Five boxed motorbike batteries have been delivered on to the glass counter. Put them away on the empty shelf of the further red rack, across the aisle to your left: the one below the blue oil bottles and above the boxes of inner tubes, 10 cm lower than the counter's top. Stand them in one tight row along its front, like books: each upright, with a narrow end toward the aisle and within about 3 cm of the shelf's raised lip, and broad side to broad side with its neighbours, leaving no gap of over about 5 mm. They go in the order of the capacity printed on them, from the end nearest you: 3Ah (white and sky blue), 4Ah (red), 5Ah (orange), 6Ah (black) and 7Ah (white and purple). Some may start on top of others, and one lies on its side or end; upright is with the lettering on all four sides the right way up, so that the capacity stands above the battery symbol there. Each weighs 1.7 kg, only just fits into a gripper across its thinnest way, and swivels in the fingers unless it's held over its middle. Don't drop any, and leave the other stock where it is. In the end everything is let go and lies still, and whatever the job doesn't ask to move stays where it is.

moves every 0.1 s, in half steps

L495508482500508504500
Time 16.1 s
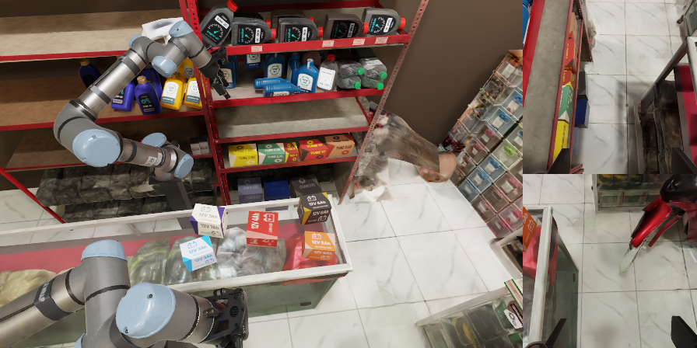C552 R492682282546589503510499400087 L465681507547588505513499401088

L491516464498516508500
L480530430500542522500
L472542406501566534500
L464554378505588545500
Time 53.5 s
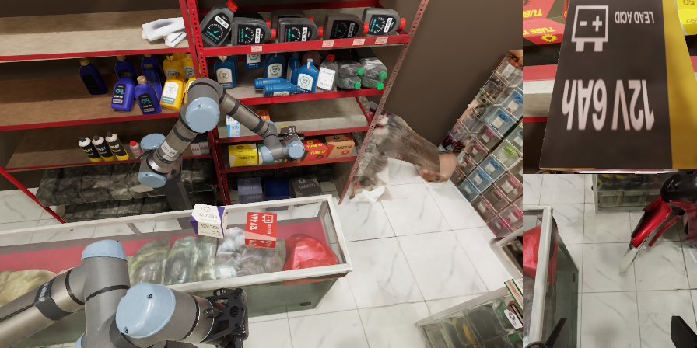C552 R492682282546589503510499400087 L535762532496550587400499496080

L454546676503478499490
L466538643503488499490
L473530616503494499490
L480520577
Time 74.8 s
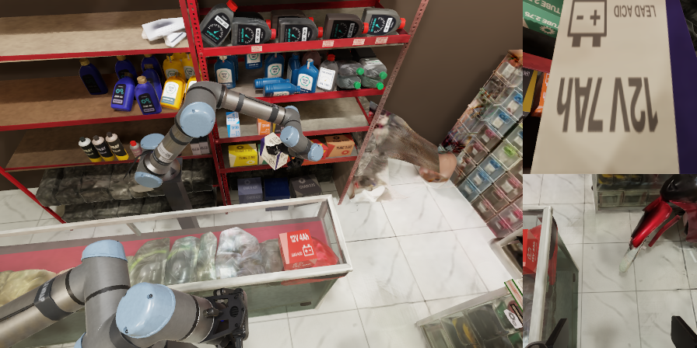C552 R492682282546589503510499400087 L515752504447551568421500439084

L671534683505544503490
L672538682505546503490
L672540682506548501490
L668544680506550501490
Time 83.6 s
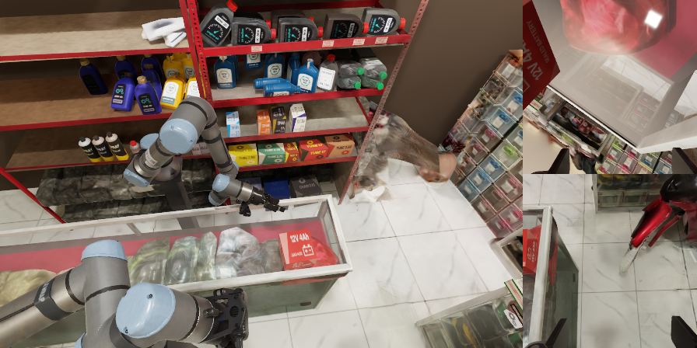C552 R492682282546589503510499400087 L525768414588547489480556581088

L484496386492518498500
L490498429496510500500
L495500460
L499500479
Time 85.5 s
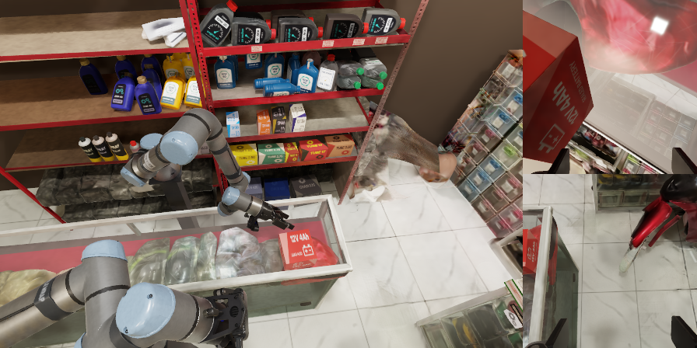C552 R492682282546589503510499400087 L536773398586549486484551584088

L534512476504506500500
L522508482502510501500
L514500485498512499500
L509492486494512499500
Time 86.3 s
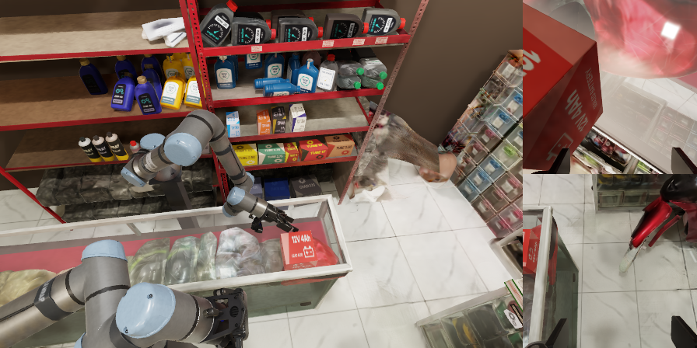C552 R492682282546589503510499400087 L539773394585548479489555583087

L503458466471502495500
L505452458467500495500
L507446444459500493500
L510442434454500493500
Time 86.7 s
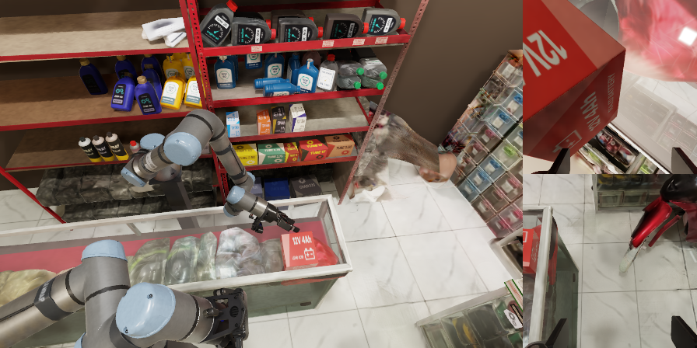C552 R492682282546589503510499400087 L540768389586543473490566575087

L509442422450502493500
L508448415448502492500
L508454410450502493500
L509460409450502493500
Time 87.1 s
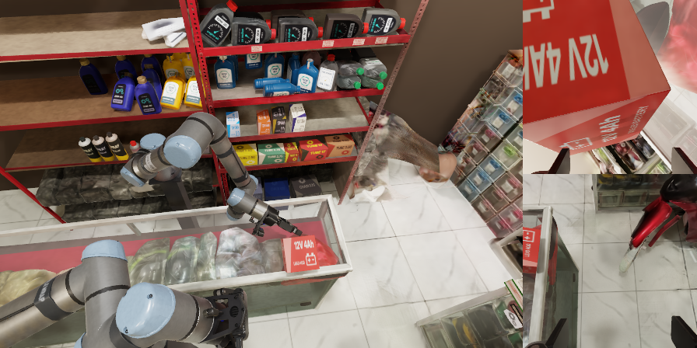C552 R492682282546589503510499400087 L541762380587534465493580559087

L507464421460502496500
L506468434469502496500
L503468448479500497500
L503468457489500499500
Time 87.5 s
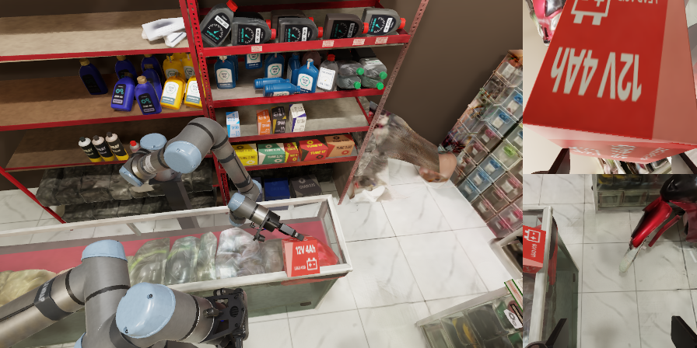C552 R492682282546589503510499400087 L542757372588527460494588547088

L502476468504500500500
L502486472517500502500
L502492477528500502500
L502498479534500503500
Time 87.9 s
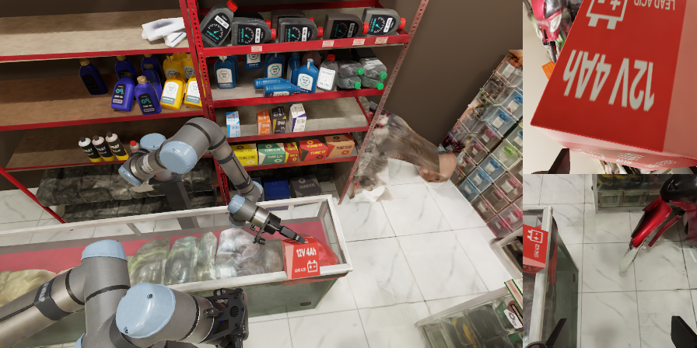C552 R492682282546589503510499400087 L543756368588528461494587550088

L500504482536500504500
L499510484535500506500
L497508488527500504500
L497506492519500502500
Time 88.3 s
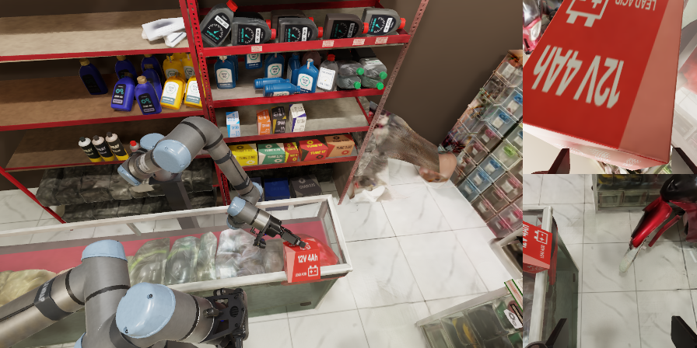C552 R492682282546589503510499400087 L543756366587535466492578561088

L498502495511500501460
L501500498506500501460
L501498498502500501460
hold
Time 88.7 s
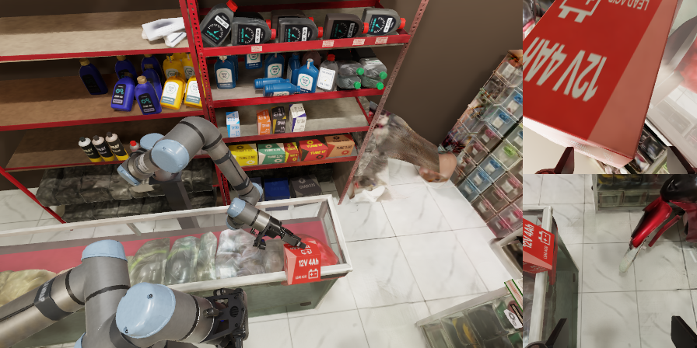C552 R492682282546589503510499400087 L543756366587537467492576565073

L500498500502500501460
L497504501501500503460
L496508505503500504460
L493504505503500504460
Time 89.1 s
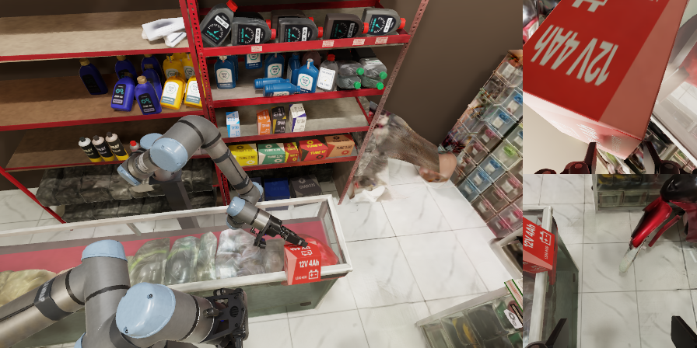C552 R492682282546589503510499400087 L543753366588536467493576565045

L493506505503500504460
L493508505502502505466
L491508505502502505480
L500500500500500500488
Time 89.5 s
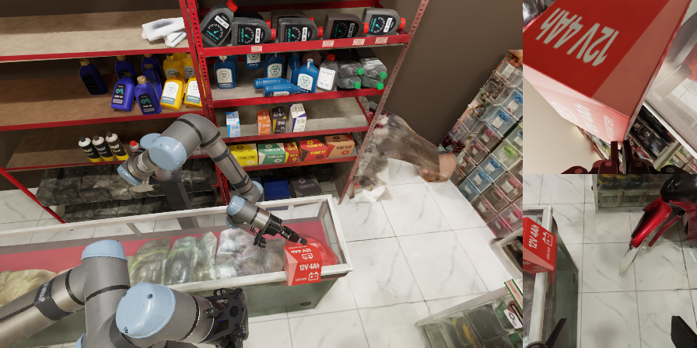C552 R492682282546589503510499400087 L543751366588535468494576565005

L500500500500500500493
hold
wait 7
R512516512501496498500
R523534522501490498500
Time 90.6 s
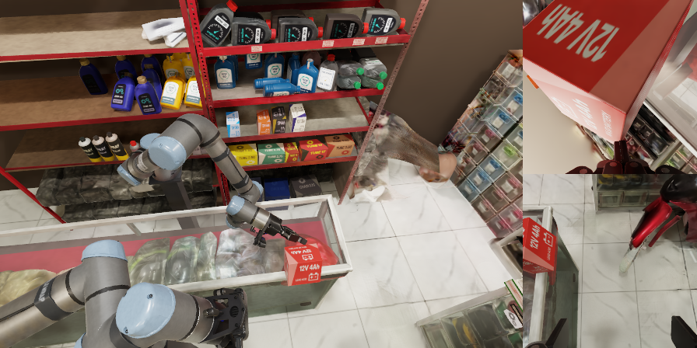C552 R492682282547588503510499400087 L543751366588535468494576565001

R546566547502466492500
R565596567503444486500
R585622586506422483500
R597640598508408479500
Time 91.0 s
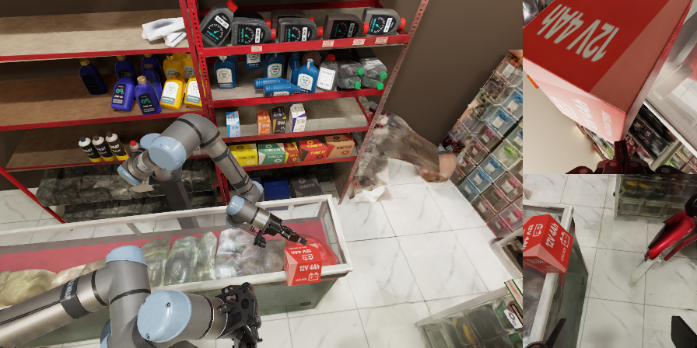C552 R499692289549586514529499404087 L543751366588535468494576565001

R606652603511404478500
R611660605513402478500
R612666603515404478500
R614670600516406481500
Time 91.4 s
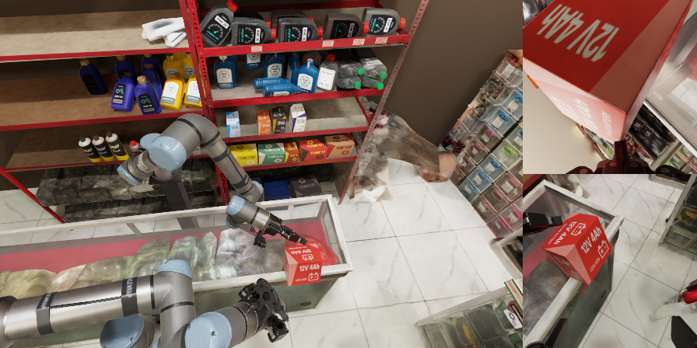C552 R511709301546582535561500421087 L543751366588535468494576565001

R614674595517408484500
R615678592519408485500
R615680589521408488500
R613680588523408489500
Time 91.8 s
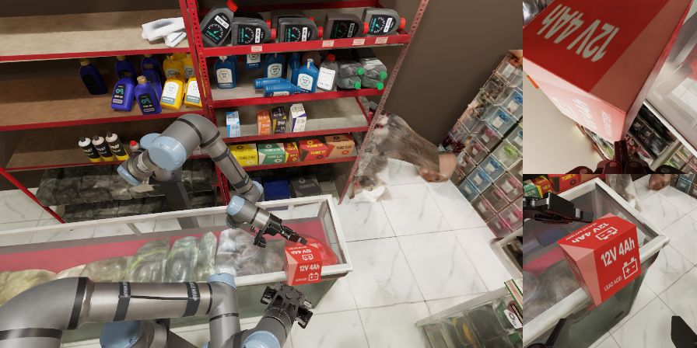C552 R527732314530576558589500454087 L543751366588535468494576565001

R605676591524404492500
R597672594527402495500
R575648592524410496500
R557624592523420498500
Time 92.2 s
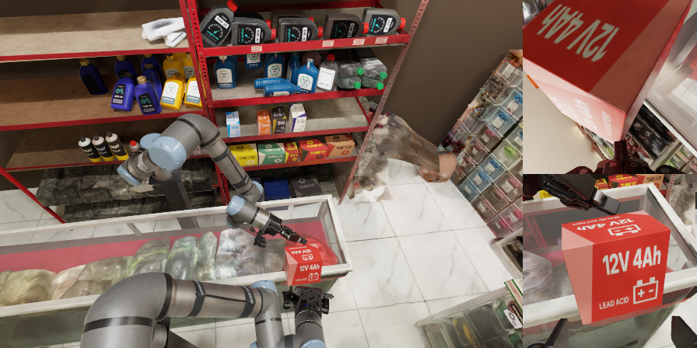C552 R538752325505569572600500493087 L543751366588535468494576565001

R533590583516444499500
R517562575512464499500
R505542567506482501500
R500530560504492500500
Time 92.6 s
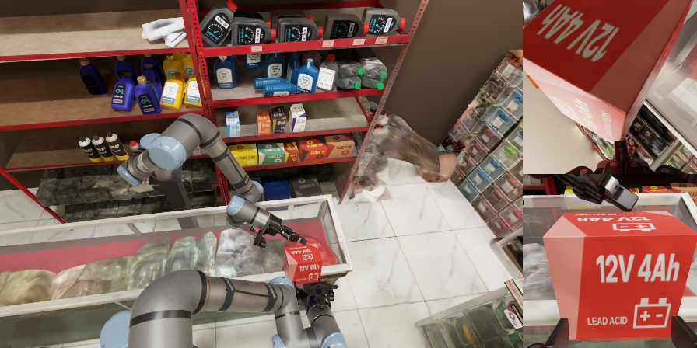C552 R541761334492565576599500511087 L543751366588535468494576565001

R497518543
R499510529
R497508516
R498504508
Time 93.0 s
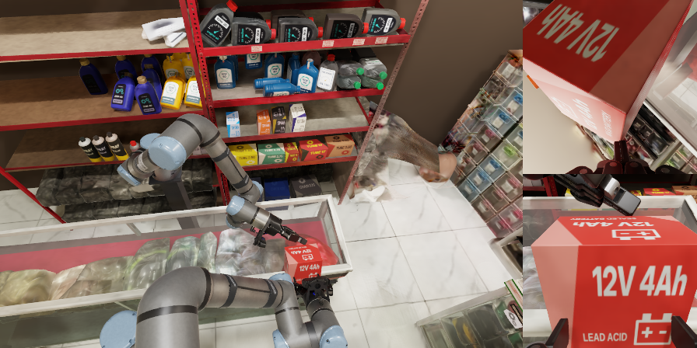C552 R541763339491564576599499512087 L543751366588535468494576565001

R498504504
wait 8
R500500504
R498502508
R499502511 L495494506
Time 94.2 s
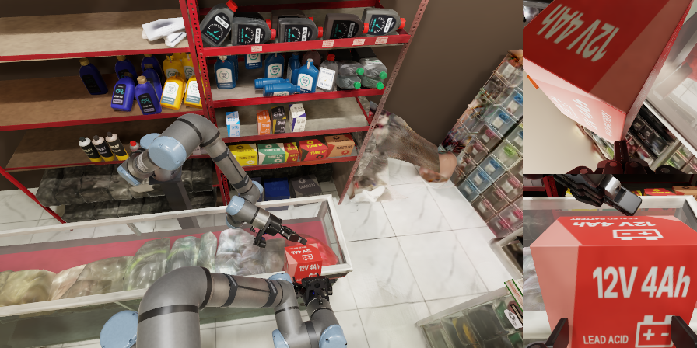C552 R541763339491564576599499512087 L543751366588535468494576565001

R499504511 L492484512
R500504509 L488478510505500503500
R500502504 L487472509510500503500
L487474498522500504540
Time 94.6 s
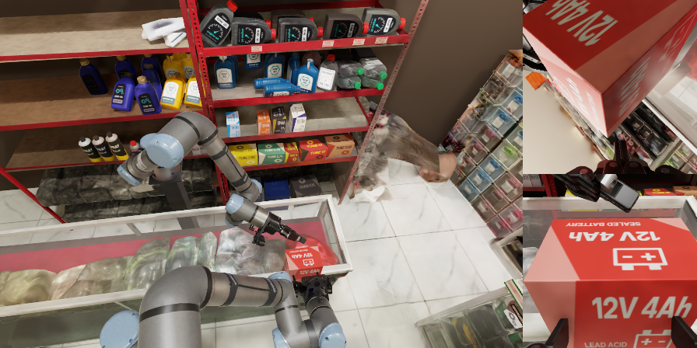C552 R541764340491564576599499512088 L542749367588536468493575566001

L486478487533500505540
L485482471546500507540
L485484462555500507540
L486484455561500507540
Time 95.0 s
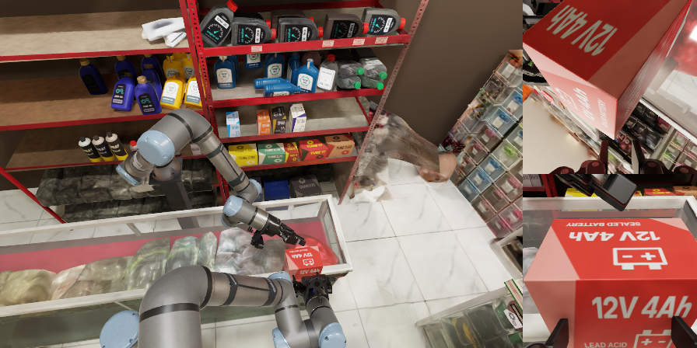C552 R541764340491564576599499512088 L541748365587543474491564576024

L483484452564500509540
L483484452566500510540
L483482452566500510540
L484484459558500508540
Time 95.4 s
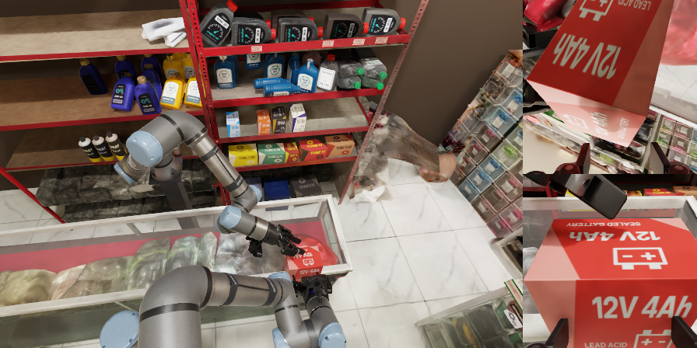C552 R541764340491564576599499512088 L539746358584552488489538592063

L488484465550500507532
L492488476533500505517
L494494484521500503508
L497498492511500501506
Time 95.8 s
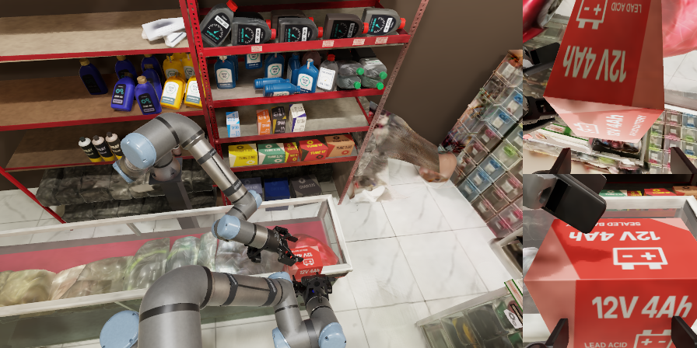C552 R541764340491564576599499512088 L537744355583556497488522597087

L500500496
hold
hold
hold
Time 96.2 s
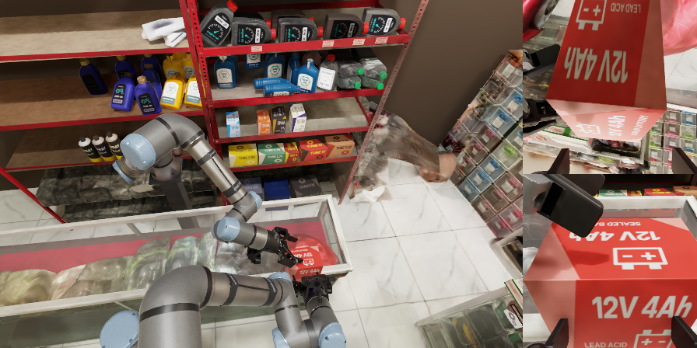C552 R541764340491564576599499512088 L537744354583555498488520597088

hold
hold
hold
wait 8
L505502494510500503500
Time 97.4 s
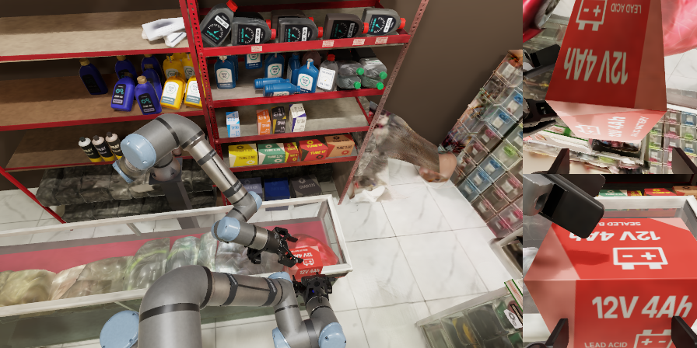C552 R541764340491564576599499512088 L537745354583556498488521597088

L513504486519500502500
L519506478530500503500
L524512469538502505500
L525516472533502505500
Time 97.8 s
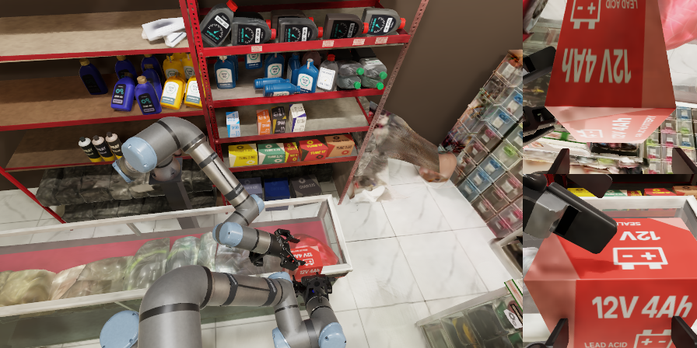C552 R541764340491564576599499512088 L540745353582557504488511599088

L523522476530502503500
L519524483519500502500
L516526490513500502500
L510522498506500501500
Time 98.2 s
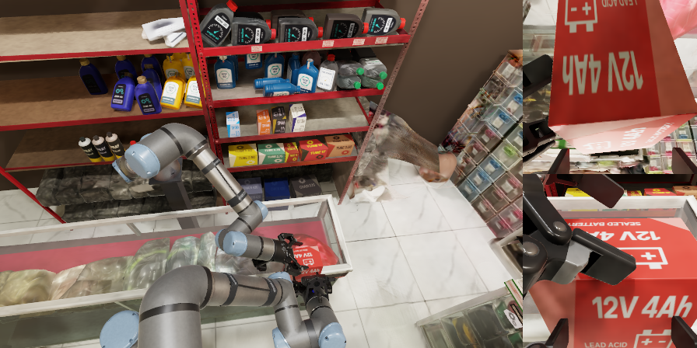C552 R541764340491564576599499512088 L542748351582557509488501599088

L506518505
L506516505496500498500
L506516505492500498500
L510522503487500498500
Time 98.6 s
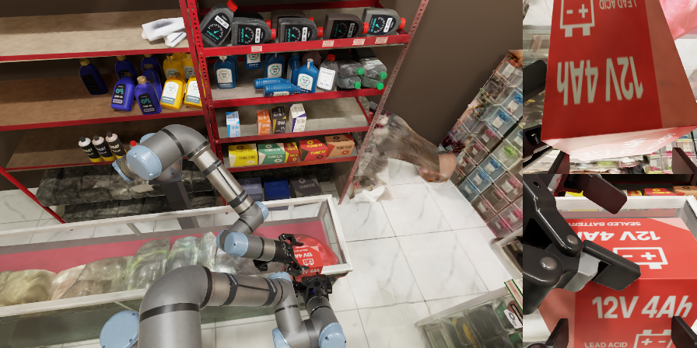C552 R541764340491564576599499512088 L543750351582557509488502599088

L511526501485500499500
L512530497485500499500
L515532496485500499500
L511526496489500499500
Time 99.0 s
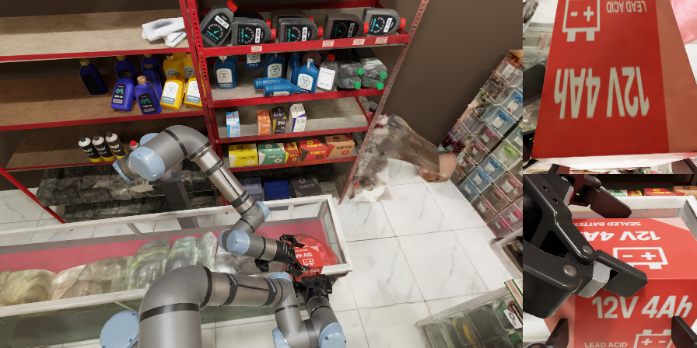C552 R541764340491564576599499512088 L544753351582557505488508599088

L508518497492500498500
L505512498
L503506499
L501504498
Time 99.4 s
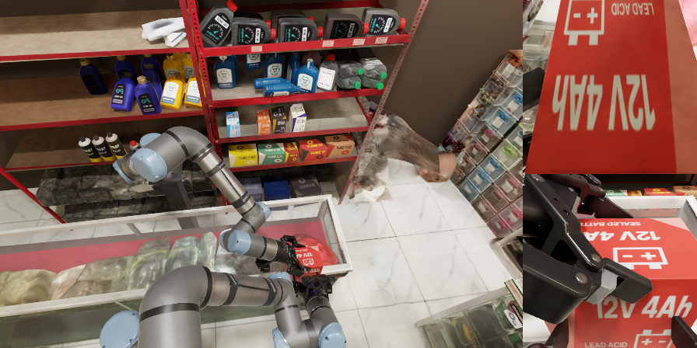C552 R541764340491564576599499512088 L545754351582557504488510599088

hold
hold
hold
hold
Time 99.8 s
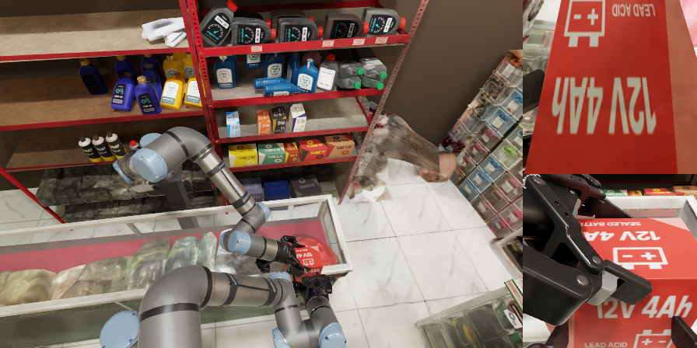C552 R541764340491564576599499512088 L545755351582557504488511599088

hold
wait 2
L500500500500500500460
L500500500500500500460
L500500500500500500460
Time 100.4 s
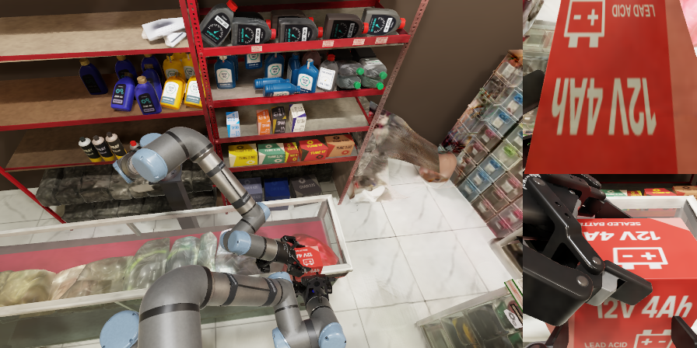C552 R541764340491564576599499512088 L545754351582556504488511599086

hold
L499502502502500501460
L499502502502500501460
L499502502502500501460
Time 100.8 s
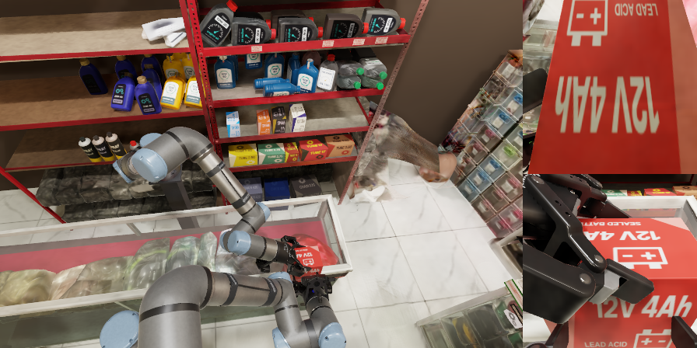C552 R541764340491564576599499512088 L545754351583556504488511599084

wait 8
L499488506
L498474513
L494470526
L491466540
L483460572499486497490
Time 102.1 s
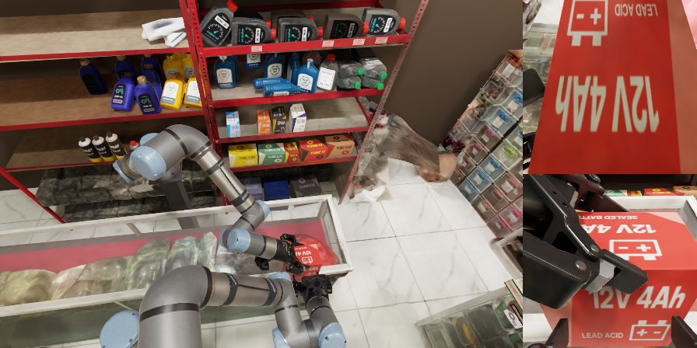C552 R541764340491564576599499512088 L544753353582558504488509599084

L474460599500474496490
R499494488497502501500 L460460641502456496490
R497486474496506500500 L448462675503442495490
R497472447493514501500 L439464704504436495490
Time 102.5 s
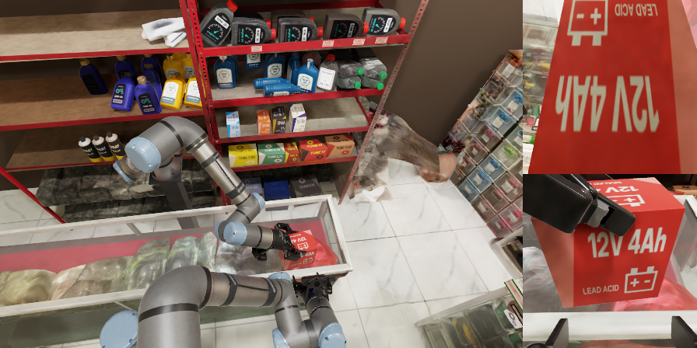C552 R541763339492564576599500511088 L540750368580557517473509596084

R493458423490522502500 L432466723505434494490
R493446401488528501500 L426468733505436494490
R491438386487532500500 L424472739504438495490
R491432378487534500500 L422478742504442495490
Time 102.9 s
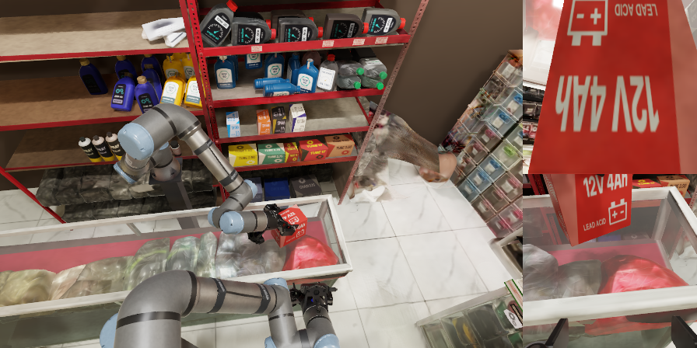C552 R540758331498567574600500503088 L532748391575556537452507587084

R489430372486536502500 L422484742506444496490
R490432375486534502500 L421490744505446498490
R489434377486534502500 L421494744505448498490
R490444393488530501500 L421500744505450498490
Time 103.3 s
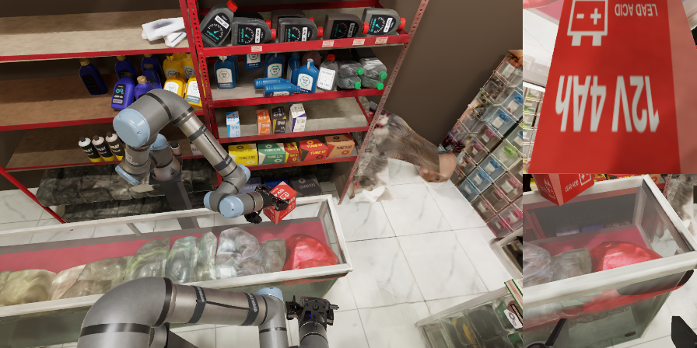C552 R539749314509572569599500487088 L522748424563554556431505572084

R491452409490526502500 L421504744505450498490
R493466437493518501500 L422510742505452498490
R495480460496510500500 L420514741505452498490
R497488479497506501500 L421518740504452497490
